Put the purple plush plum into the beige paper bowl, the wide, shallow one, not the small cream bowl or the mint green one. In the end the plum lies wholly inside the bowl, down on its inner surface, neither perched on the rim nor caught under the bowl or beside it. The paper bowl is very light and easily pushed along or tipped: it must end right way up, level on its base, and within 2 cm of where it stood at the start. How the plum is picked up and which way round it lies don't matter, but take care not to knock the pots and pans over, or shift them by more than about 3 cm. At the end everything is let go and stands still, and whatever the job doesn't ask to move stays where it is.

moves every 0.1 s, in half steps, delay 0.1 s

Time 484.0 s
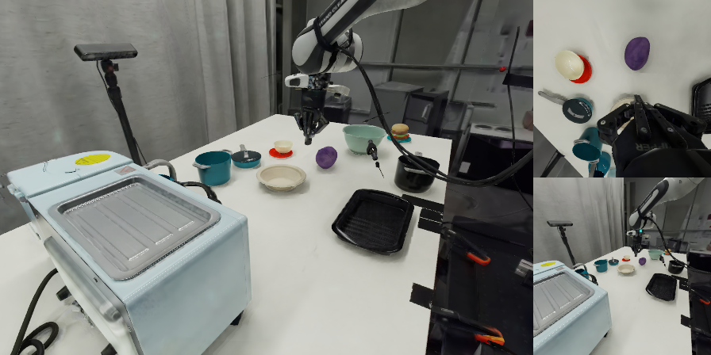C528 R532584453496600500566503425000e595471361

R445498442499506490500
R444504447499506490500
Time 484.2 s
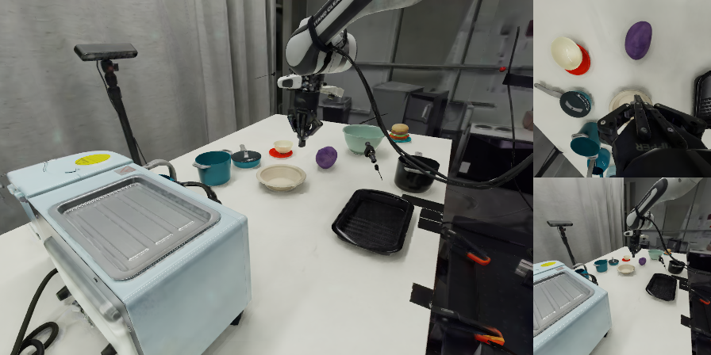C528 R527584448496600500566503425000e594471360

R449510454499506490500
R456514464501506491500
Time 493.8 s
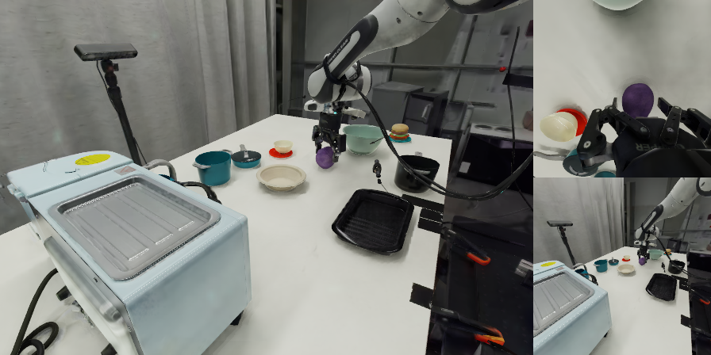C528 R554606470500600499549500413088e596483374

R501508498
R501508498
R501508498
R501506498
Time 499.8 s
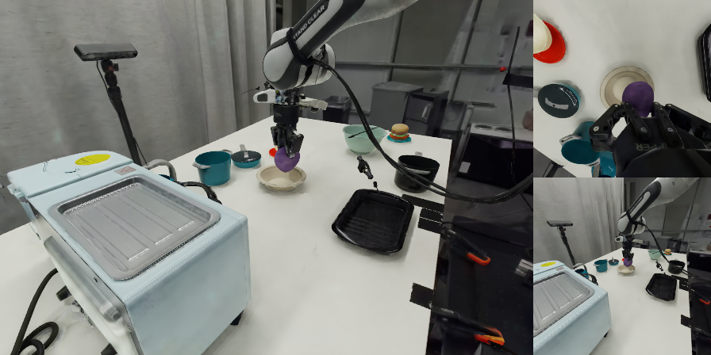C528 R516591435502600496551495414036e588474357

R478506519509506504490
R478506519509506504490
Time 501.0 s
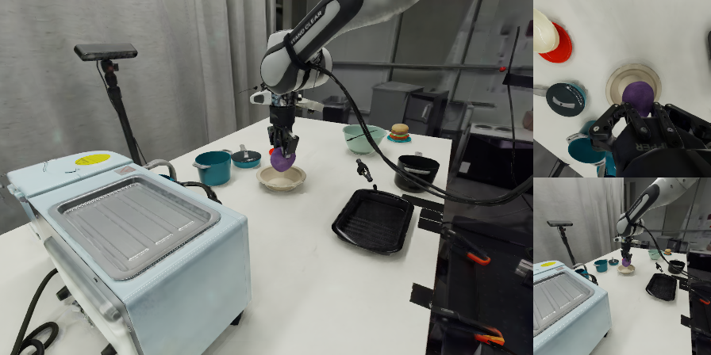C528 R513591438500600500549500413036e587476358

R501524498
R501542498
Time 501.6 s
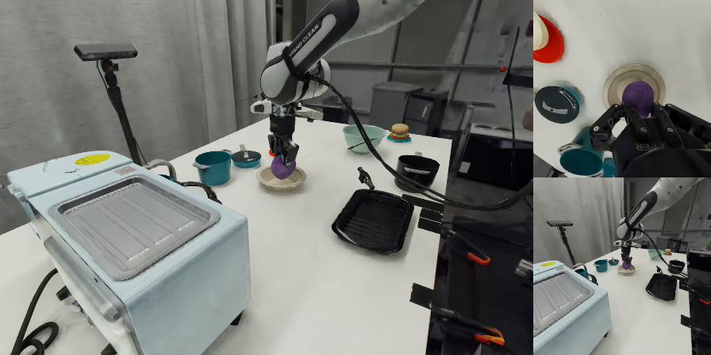C528 R514600437502600500550499413036e585479360

R497522501
R497518501
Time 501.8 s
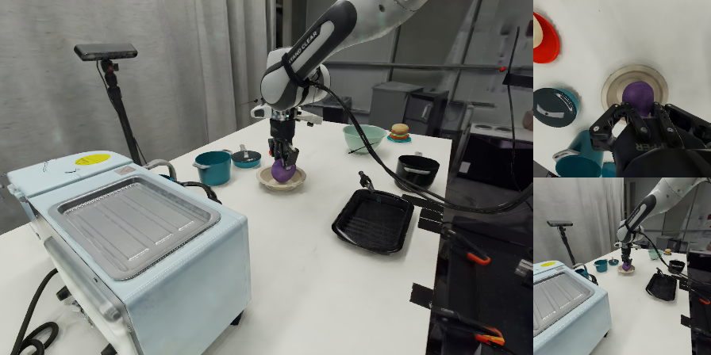C528 R514602437502600500550499413036e585480360

R497518501
R497520501
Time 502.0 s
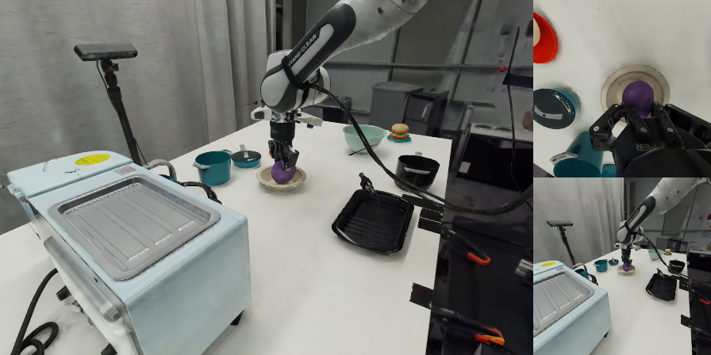C528 R514603437502600500550499413035e584480360

R497520501
R497520501
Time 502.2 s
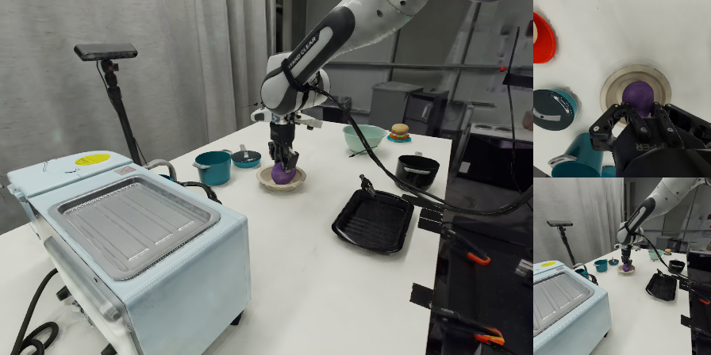C528 R514604437502600500550499413035e584481361

R496514502
R496508502
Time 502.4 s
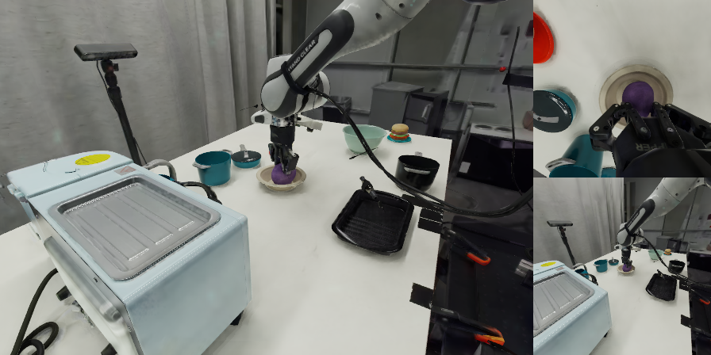C528 R514605437502600500550499413035e584481361

R496504502
R497504501
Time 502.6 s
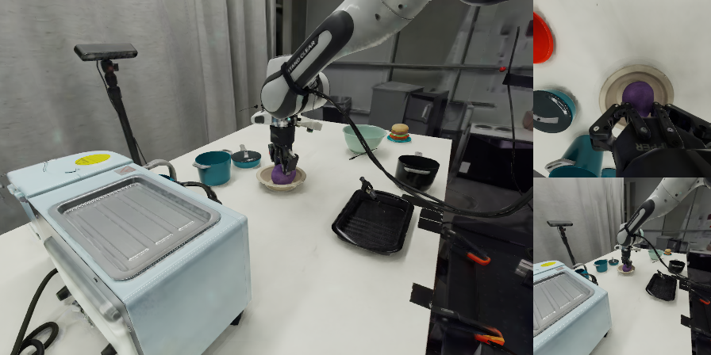C528 R514605437502600500550499413035e584482361

R497506501
R497506501
R498504499
R498504499
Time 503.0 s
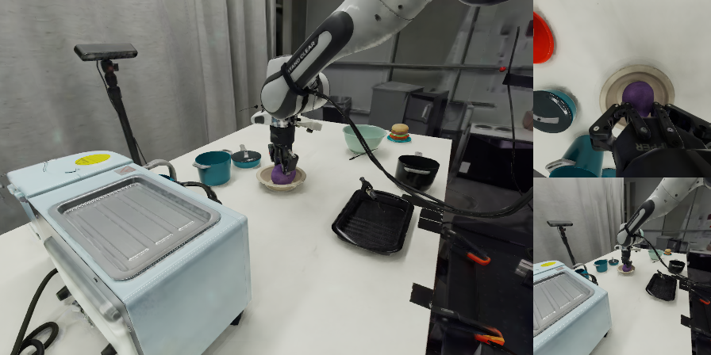C528 R514606437502600500550499413035e584482361

hold
hold
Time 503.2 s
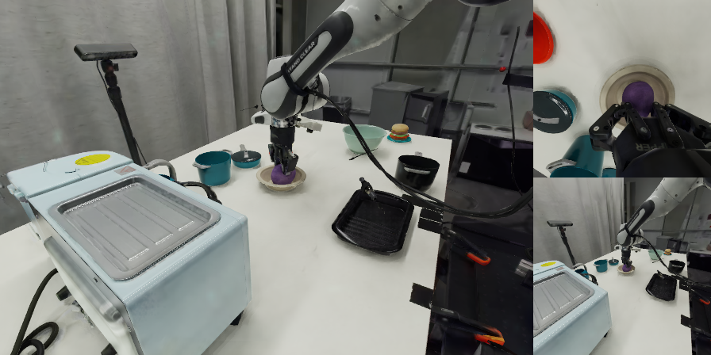C528 R514606437501600500549499413035e584482361

hold
hold
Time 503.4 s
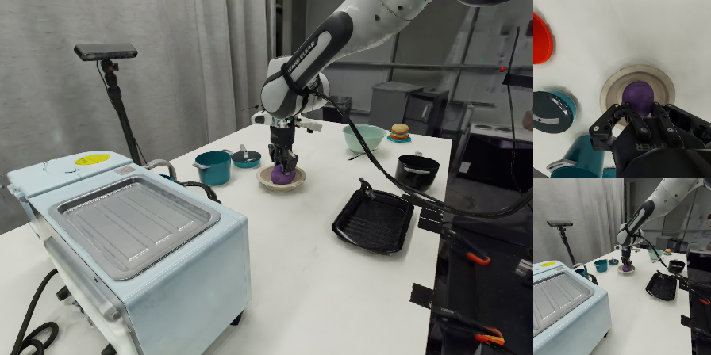C528 R514606437501600500549499413035e584482361

R499500497500500500540
R499500497500500500540
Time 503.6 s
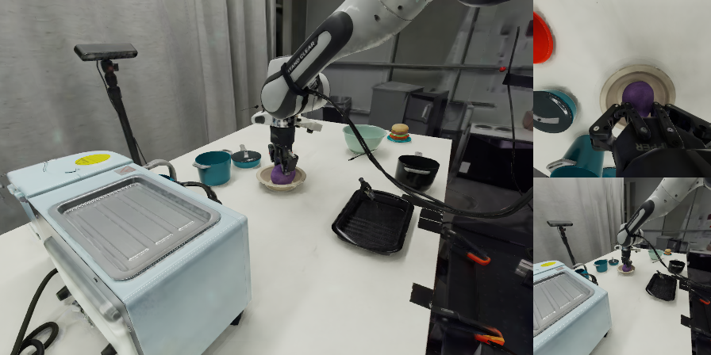C528 R514606437501600500549499413035e584482361

R499500497500500500540
R501498498500500500539
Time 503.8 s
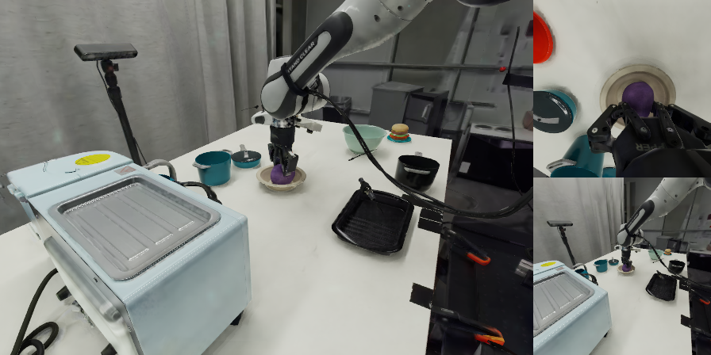C528 R514606437500600500549500413052e584482361

R501496498500500500530
R501494498500500500521
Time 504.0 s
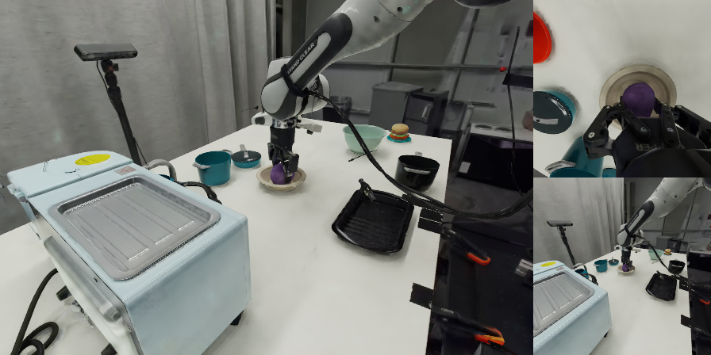C528 R514607437500600500549499413070e583482361

R498464499500500500512
R498436499
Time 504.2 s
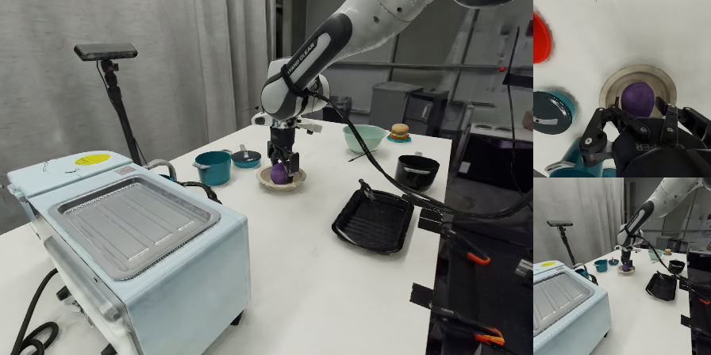C528 R513606437500600500549500413083e584482361

R501392498
R506358494
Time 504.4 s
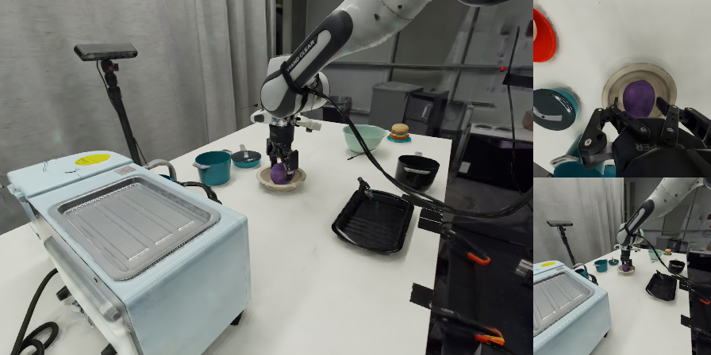C528 R512602438499600501549501413083e585480360

R513336492
R520328491500500493500
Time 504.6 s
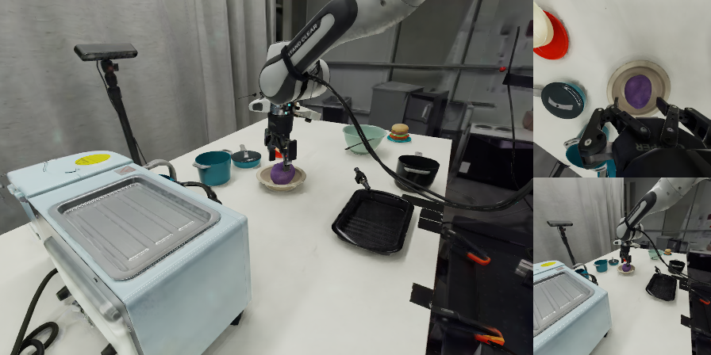C528 R510591438497600500550501413083e587476359

R524376492501500491500
R526428493501502491500
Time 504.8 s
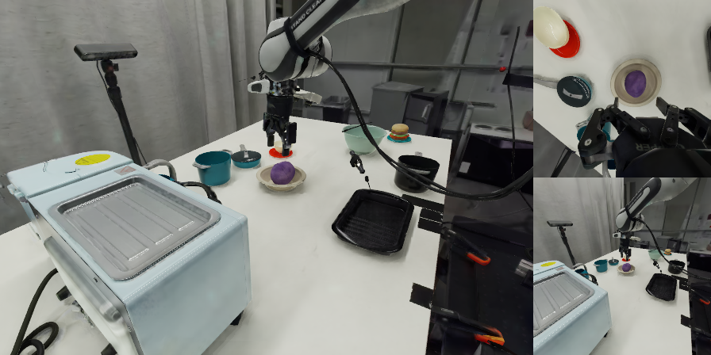C528 R510579438496600500550502414083e590472357

R528472494499502490500
R528496497500504488500
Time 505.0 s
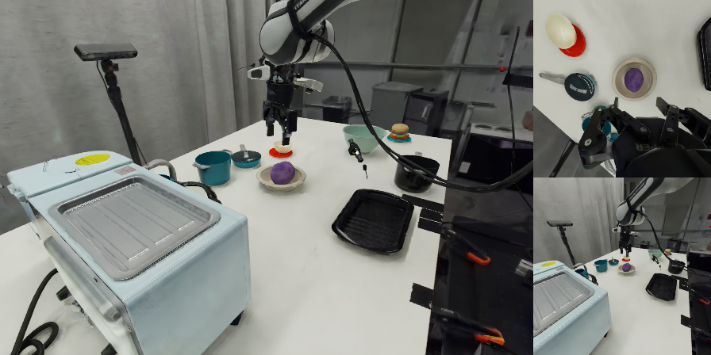C528 R510576438496600500550502414083e591471356

R528500497500504488500
R527498499500504488500
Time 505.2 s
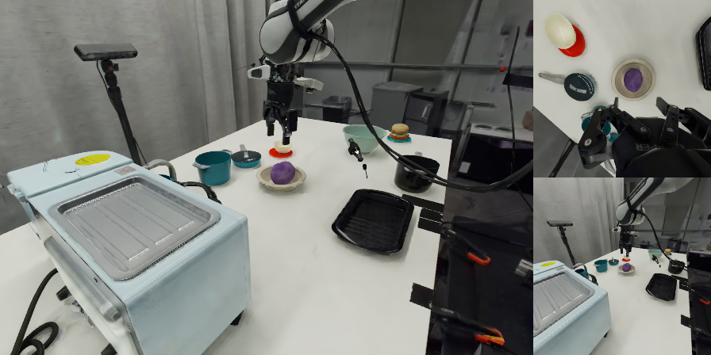C528 R511576437497600499551501414083e591471356

R520498499501504491500
R513496499502502494500
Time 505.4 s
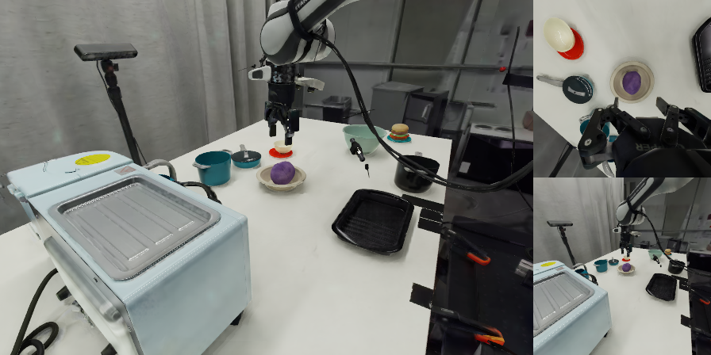C528 R513576438499600499550500413083e591471356

R506494499
R502494497
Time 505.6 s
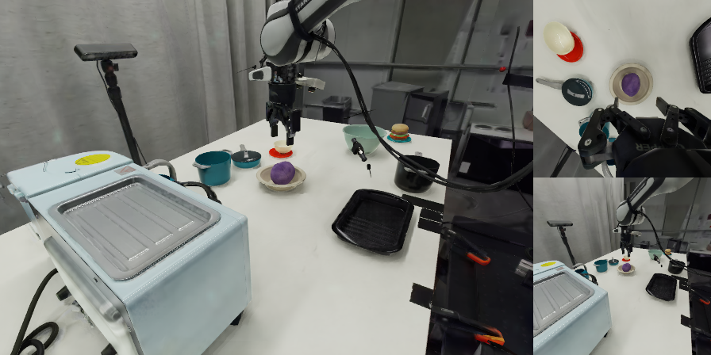C528 R513576438501600500550500413083e591471356

R501494498
R501494498
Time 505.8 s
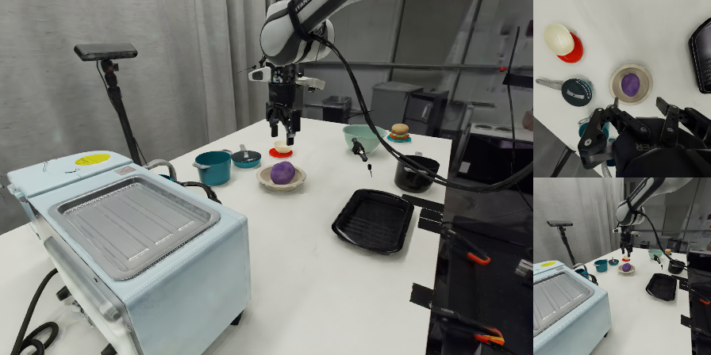C528 R513576437501600500550500413083e591470355

R500494500
hold
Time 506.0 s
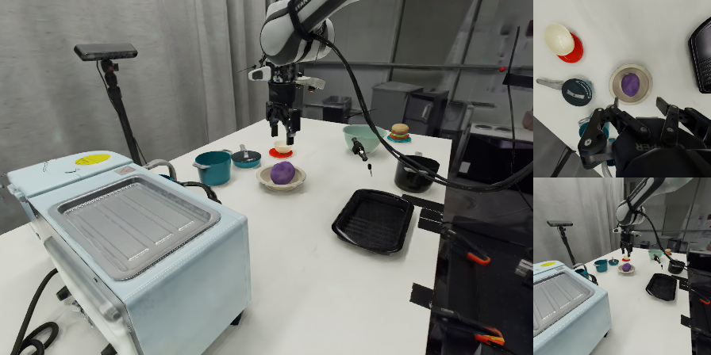C528 R513576437501600500550500413083e591470355

hold
hold
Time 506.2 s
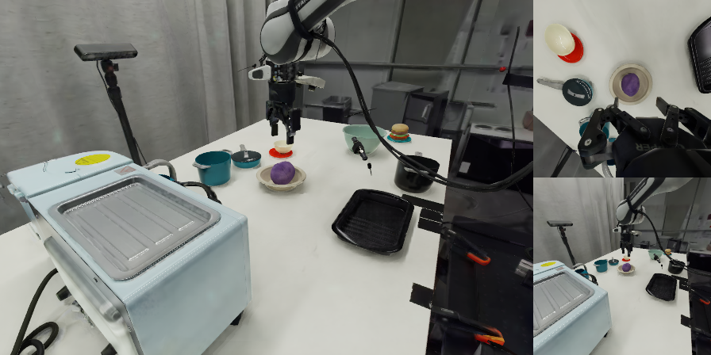C528 R513575437501600500550500413083e591470355

hold
hold
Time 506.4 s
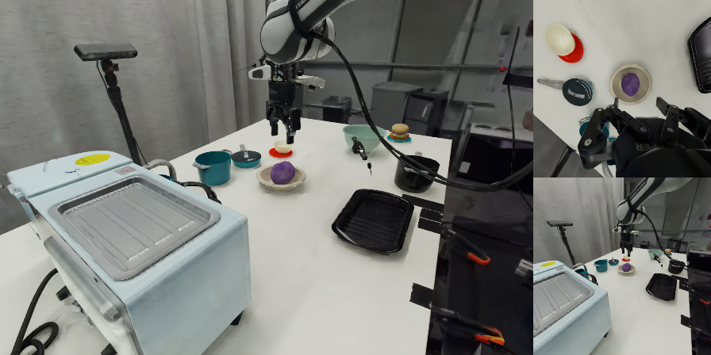C528 R513575437501600500550500413083e591470355

hold
hold
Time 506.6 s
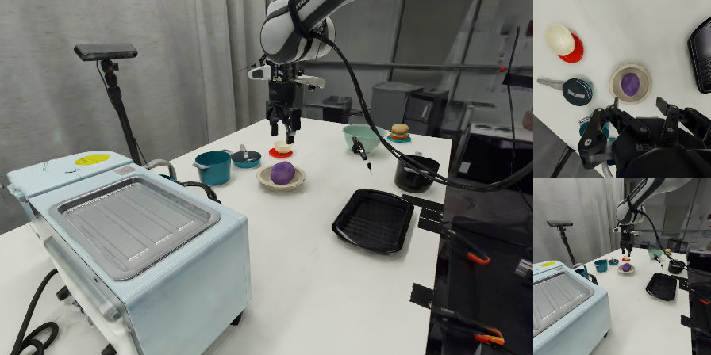C528 R513575437501600500550500413083e591470355

hold
hold
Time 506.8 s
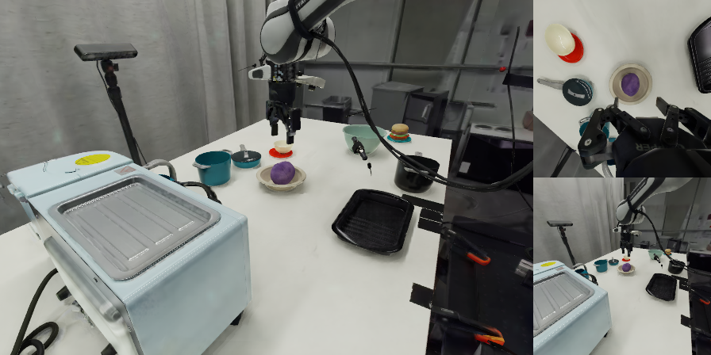C528 R513575437501600500550500413083e591470355

hold
hold
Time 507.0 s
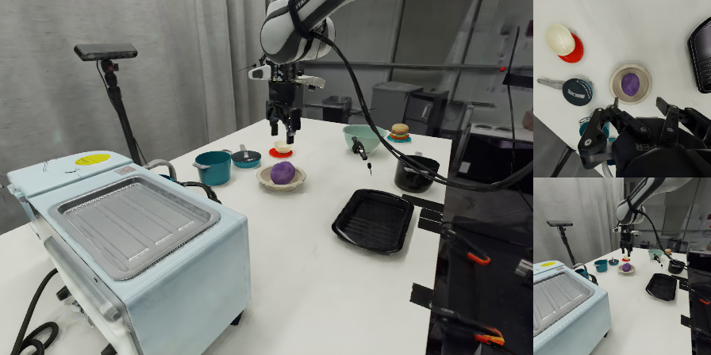C528 R513575437501600500550500413083e591470355

hold
hold
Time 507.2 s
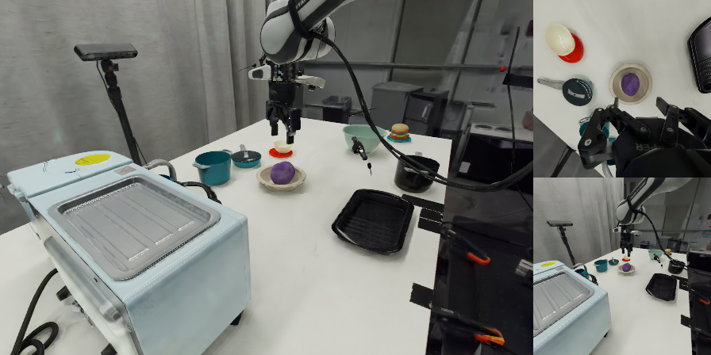C528 R513575437501600500550500413083e591470355

hold
hold
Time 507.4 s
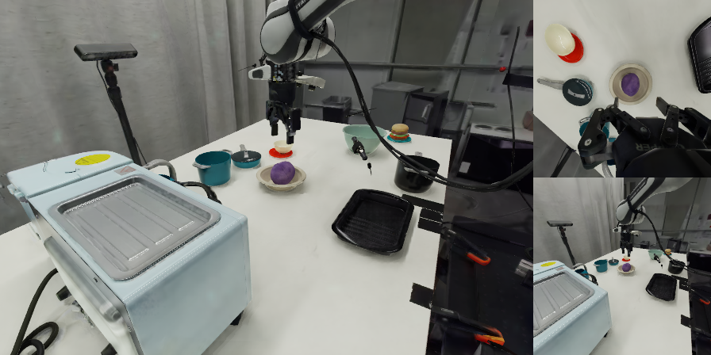C528 R513575437501600500550500413083e591470355

done
